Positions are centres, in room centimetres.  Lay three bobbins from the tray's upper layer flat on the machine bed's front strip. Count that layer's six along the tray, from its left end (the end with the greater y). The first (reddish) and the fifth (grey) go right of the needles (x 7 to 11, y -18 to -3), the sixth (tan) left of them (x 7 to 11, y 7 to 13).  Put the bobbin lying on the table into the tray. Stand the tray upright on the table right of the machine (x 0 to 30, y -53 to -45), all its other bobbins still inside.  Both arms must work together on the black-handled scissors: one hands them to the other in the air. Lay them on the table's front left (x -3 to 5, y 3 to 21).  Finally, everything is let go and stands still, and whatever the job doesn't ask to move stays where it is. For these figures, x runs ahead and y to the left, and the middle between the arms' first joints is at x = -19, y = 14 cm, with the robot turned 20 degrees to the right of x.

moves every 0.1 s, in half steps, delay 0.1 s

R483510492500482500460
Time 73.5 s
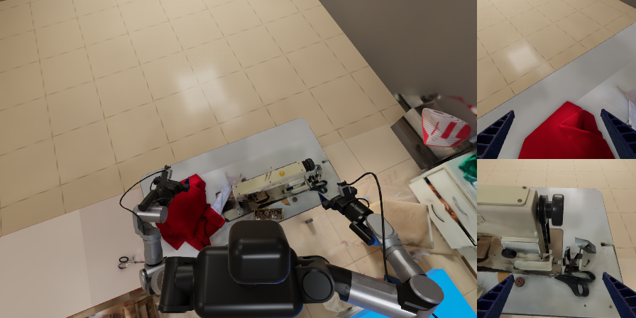C567 R602785333463556574589498546097e626704230 L423788352520558579597499476104e414776241

R465518487498466498460
R456528482498452498460
R444532478498442496463
R444534478498440496475
R444532478499438494489
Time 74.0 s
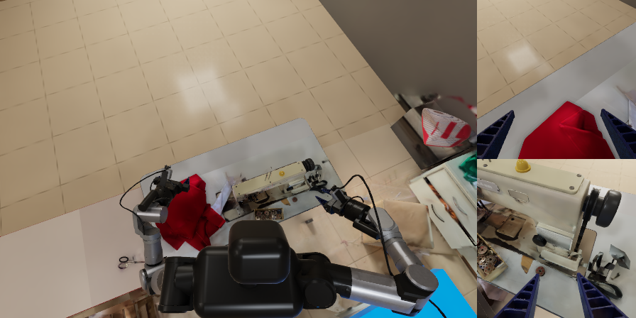C567 R589792328437558552562497578036e627709238 L423788352520558579597499476104e414776241

R448534479501438492500
R448534479503438490500
R441532482505438488500
R441526484507440487500
R445524485510440485500
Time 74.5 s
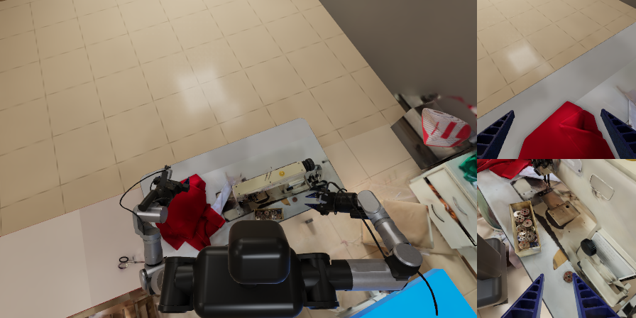C567 R575801321425565512509492599035e627720253 L423788352520558579597499476104e414776241

R447526485510440483500
R447524485514442481500
R449524485516444481500
R449522483518444478500
R453520485522444476500
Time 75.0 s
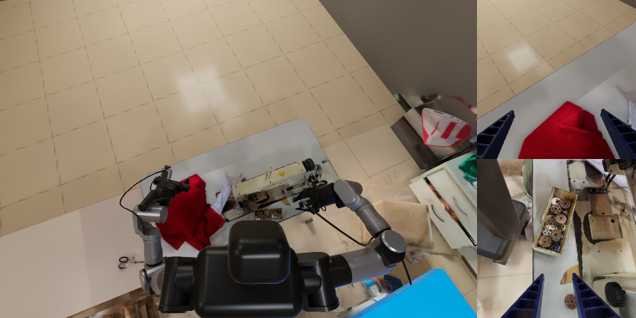C567 R563808316440579485457484589035e623728265 L423788352520558579597499476104e414776241

R455516486526446476500
R459516484529450475500
R461514486533452475500
R463512488535452475500
R465512489537454473500e490496523
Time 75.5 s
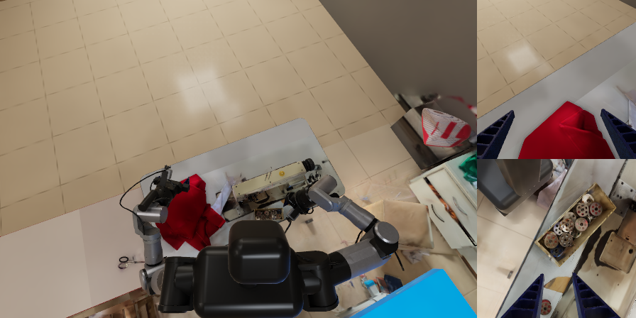C567 R555813314469594489419480555035e620731272 L423788352520558579597499476104e414776241

R465510487537454473500e487502527
R465510485537454475500
R465510485537456475500
R467510485535456475500
R465510485533456475500e464532537
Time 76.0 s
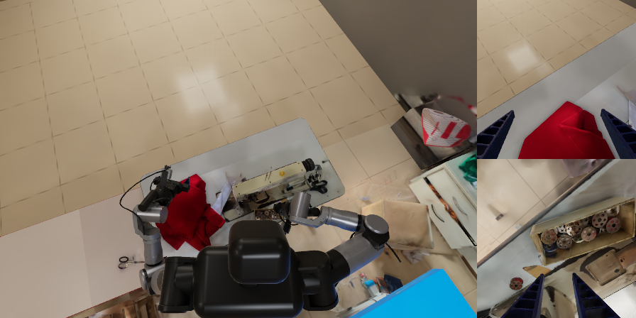C567 R548816312493599515401491514035e615735278 L423788352520558579597499476104e414776241

R475516490524468482500e468520535
R483522492515478487500
R494514497509490493500
R494506495
hold
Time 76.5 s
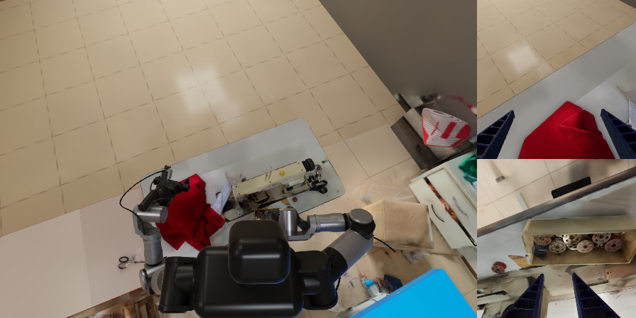C567 R545819311499596528400500496035e610740282 L423788352520558579597499476104e414776241

Re499494506
Re499492506
hold
hold
hold
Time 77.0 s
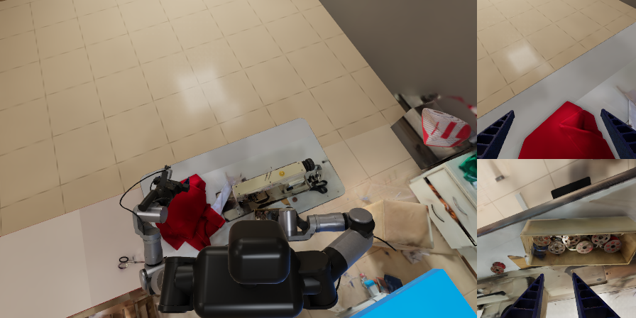C567 R545820311499596528400500496035e610740283 L423788352520558579597499476104e414776241

R502516500498500500500
R502530500
R502538502496500500500
R500540500e493500509
R502532502e493494513
R501522506
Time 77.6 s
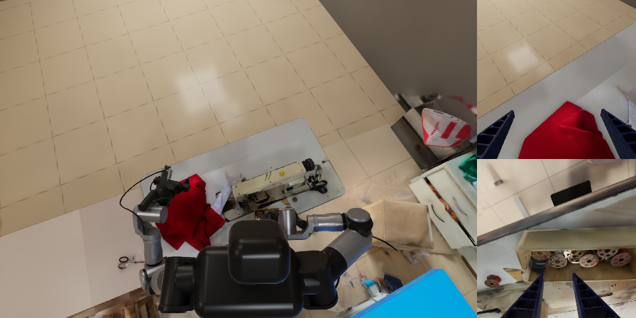C567 R545828311499597526400500496035e609741283 L423788352520558579597499476104e414776241

R497520508
R497520508
R500520504
R500518504
R500512502e493492513
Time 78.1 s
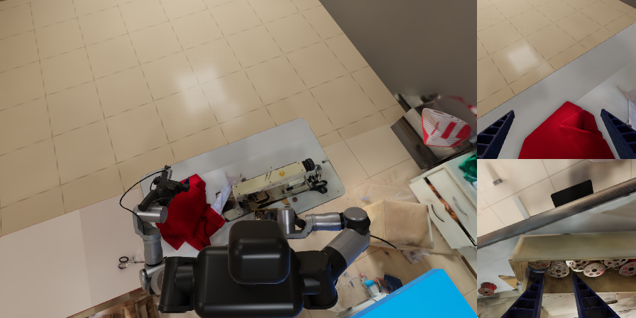C567 R545832313499597526400500496035e608741284 L423788352520558579597499476104e414776241

R500508502e492488515
R500502504500498500480
R502502502500500500480
R504500502500500498488
R504500502500500498490
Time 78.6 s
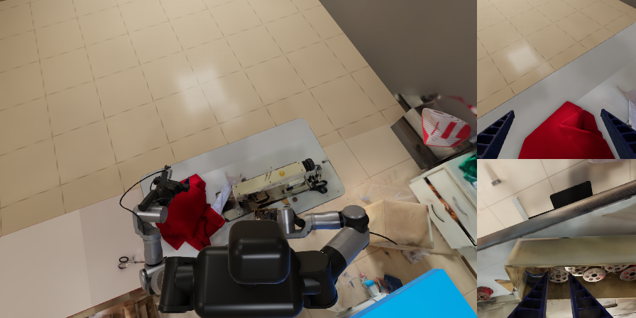C567 R545833313499597526400500496025e607740285 L423788352520558579597499476104e414776241

R500500500500500500490
R498500500500500500490
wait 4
R500488502
R500478504
R499454510
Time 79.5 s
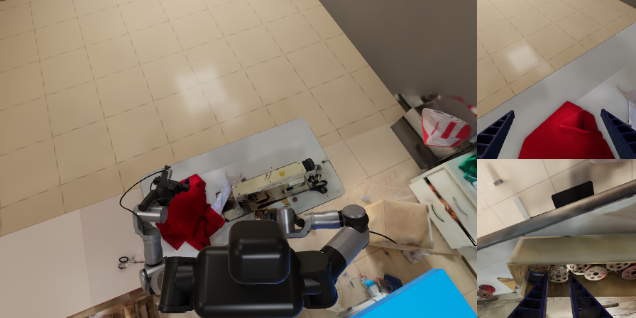C567 R545831313499597525400500496025e607738287 L423788352520558579597499476104e414776241

R499438512
R493450554502474500490
R489472591500450500490e506436519
R500510599500458500490
R502538581502470500490
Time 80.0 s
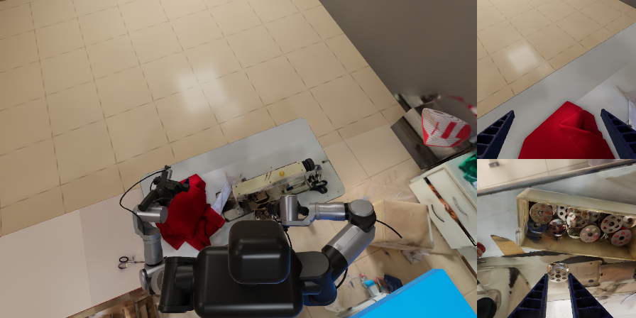C567 R543823327492597523405500470025e608730290 L423788352520558579597499476104e414776241

R502558540500486498490
R500560518
R500546500
R502530498
R500514500
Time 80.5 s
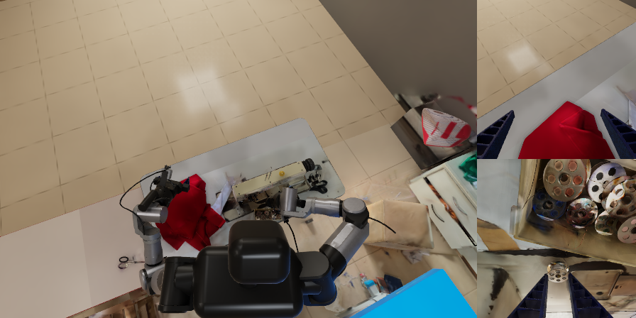C567 R543835333492597523407501464025e605734291 L423788352520558579597499476104e414776241

R500508498
R502504498500500500514
R500504498500498500513
R500502498500498502509
hold
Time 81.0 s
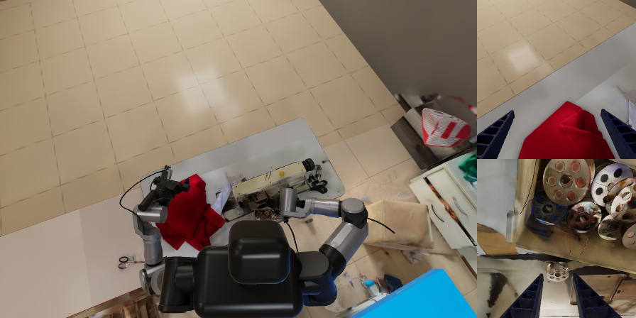C567 R542836332491597523407500464037e605734291 L423788352520558579597499476104e414776241

hold
hold
hold
R503474494
R503448488
R505436470487486491493
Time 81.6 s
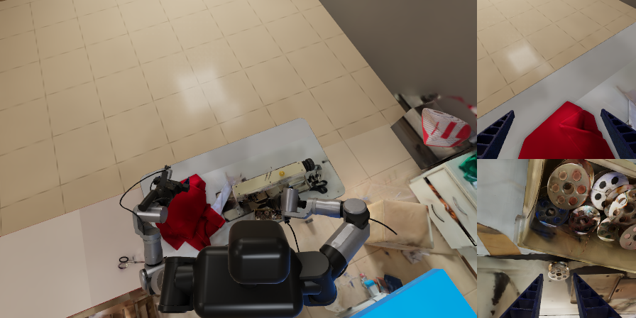C567 R544831331491597522407500464037e605731292 L423788352520558579597499476104e414776241

R507442448473474483493
R507458450470466479500
R509476449466462477500
R507484450466464477500
R509486453468466477500
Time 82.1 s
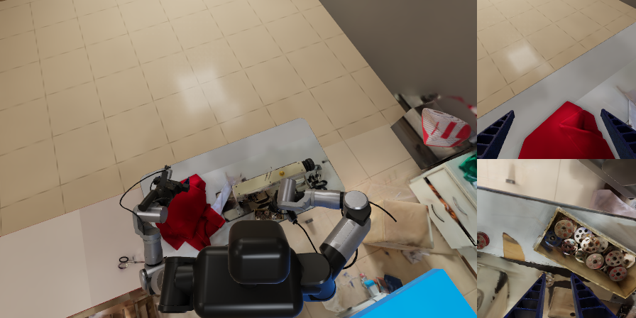C567 R547822314511599490424502435031e600724298 L423788352520558579597499476104e414776241

R507498465477474484500
R506508478485484488500
R505508488492494495500
Re491490507
Re495488506
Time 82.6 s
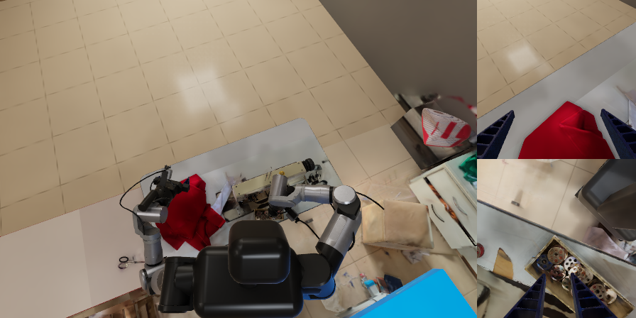C567 R548823310518597482431499428031e594724302 L423788352520558579597499476104e414776241

hold
hold
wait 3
R504516498
R508532497
R509534493
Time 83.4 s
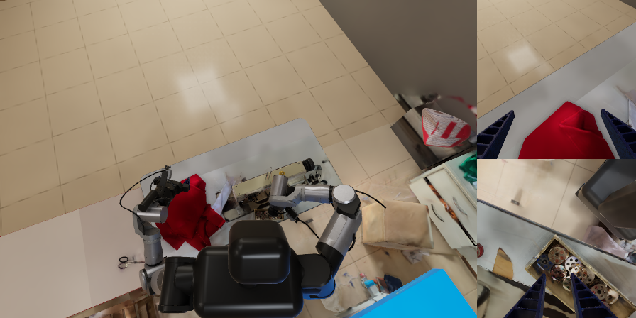C567 R549826310518597482431500428031e593723302 L423788352520558579597499476104e414776241

R505528492e489504505
R503524494e489500507
R504522496
R502518498
R502518496
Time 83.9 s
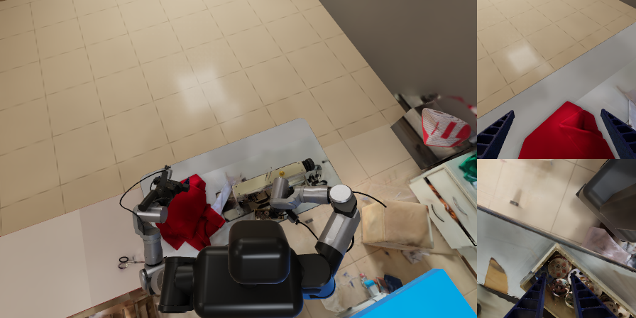C567 R550831309518597482431500428031e593725302 L423788352520558579597499476104e414776241

R502512496
R500508496
R500504498500498498484
R500504498500498498484
R500502500500500500490
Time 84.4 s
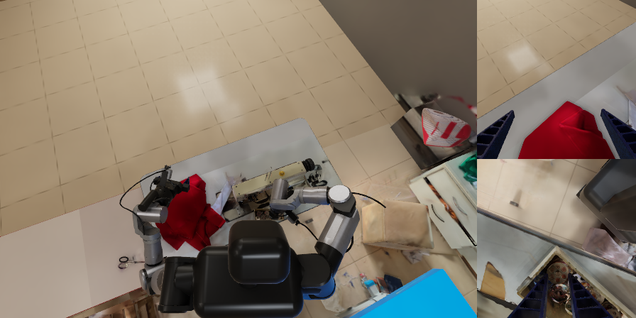C567 R550833309519597482431500428025e593725302 L423788352520558579597499476104e414776241

R500502500500500500490
R500502500500500500490
hold
R498490500
R498478500
R496452502
R494434501
R453446485502488502490
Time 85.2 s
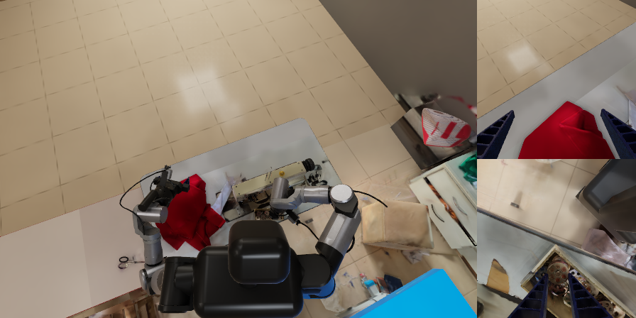C567 R550825308519596482431500428025e591723304 L423788352520558579597499476104e414776241

R417468466502478504490
R394486453501470506490
R396494458503470506490e410498535
R391500463503468506490e396496532
R392502471504466504490
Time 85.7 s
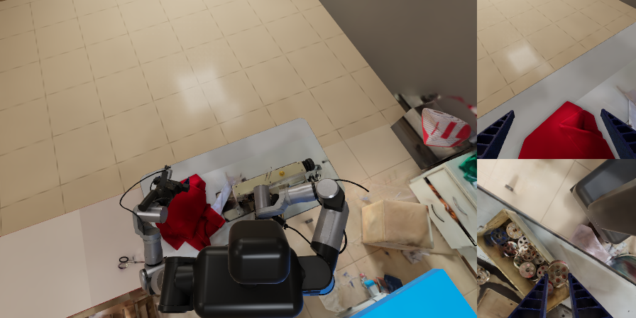C567 R525821299518598488449499414025e575722309 L423788352520558579597499476104e414776241

R389504485503462506490
R388504497503458506490
R386506513505458507490
R388508519505460509490e400498490
R407522545503474506490e419504488
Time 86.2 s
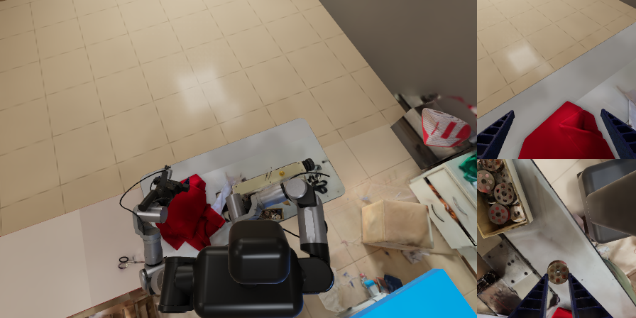C567 R494824299514599497487499401025e549726310 L423788352520558579597499476104e414776241

R427534567502488502490
R458546560
R478552538
R494542518
R497528508
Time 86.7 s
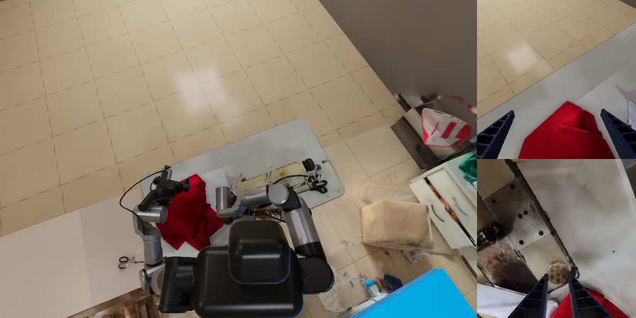C567 R486834309513599498489500401025e539730307 L423788352520558579597499476104e414776241

R498514500
R500506500
R500502500502498500514
R500502498500498498513
R498500496500500498509
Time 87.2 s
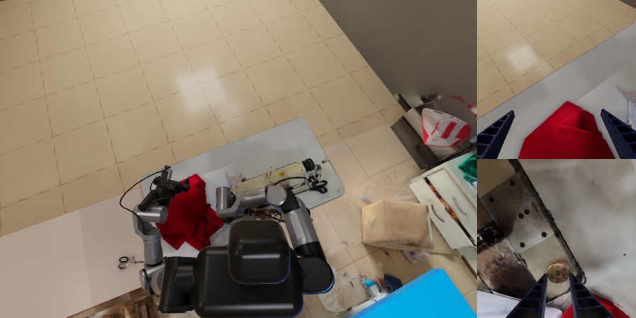C567 R486836309514599499490500401036e538732307 L423788352520558579597499476104e414776241

hold
hold
hold
R498472496
R497446492
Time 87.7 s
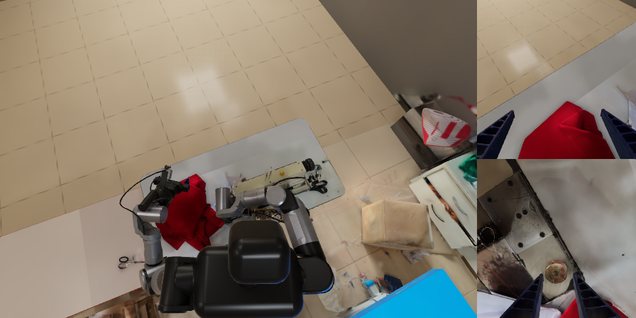C567 R486834309515599499490500401036e540730307 L423788352520558579597499476104e414776241

R515436471503510510500
R537438449506522519500
R561454430510526523500
R568468420511528527500
R586484438509532529495
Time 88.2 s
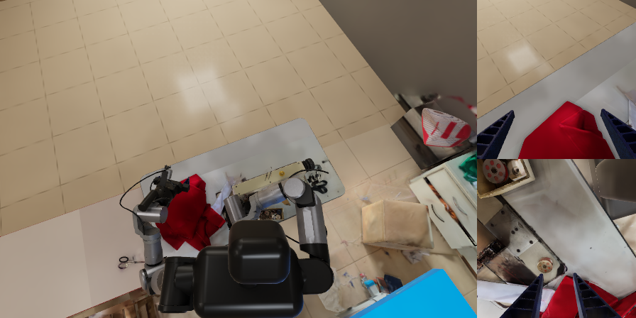C567 R495820298498600507468506406036e559722310 L423788352520558579597499476104e414776241

R598490463509536529495
R600502506508534525500
R593510531506528523500e665532436
R589512551508530521500e657528417
R586514547506530521500
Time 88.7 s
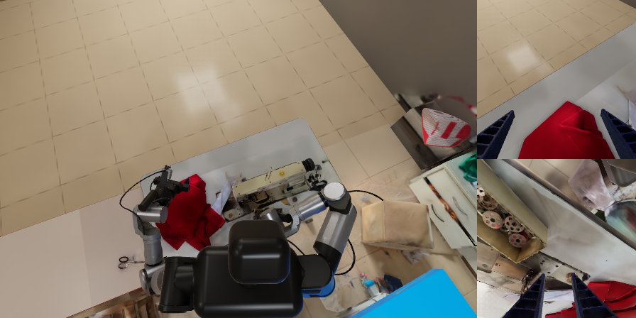C567 R518820303477595520441503419032e592724302 L423788352520558579597499476104e414776241

R559518536505522515500
R540524524503516508500
R517516512500506504500e520514476
R512508503
hold
